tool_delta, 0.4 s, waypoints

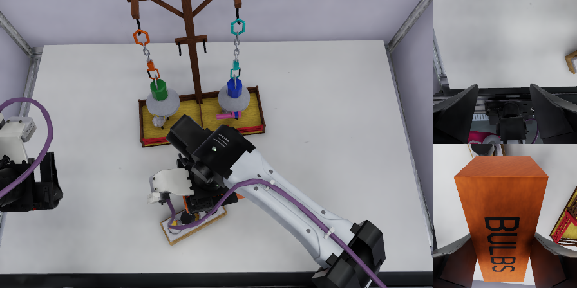R -12 730 189, -21 98 -4, -27 -2 96, 62. L -361 651 160, 0 88 47, 100 -1 1, 72. Camera 899, -2 93 37, 100 2 0

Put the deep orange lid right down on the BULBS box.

R577474521508498475459 L500500500500500500501
